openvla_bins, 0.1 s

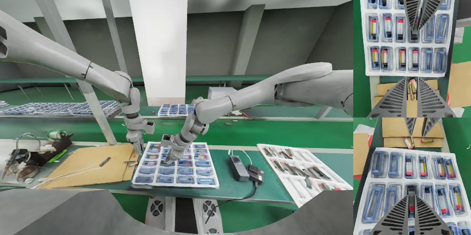R -56 262 601, -40 70 59, 7 -62 78, 12. L -212 198 582, -3 86 50, -2 50 -86, 23. Base. Camera 577, -2 -86 -50

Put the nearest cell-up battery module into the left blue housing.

129 127 128 129 130 129 0 128 128 128 128 128 128 50 128 128 128
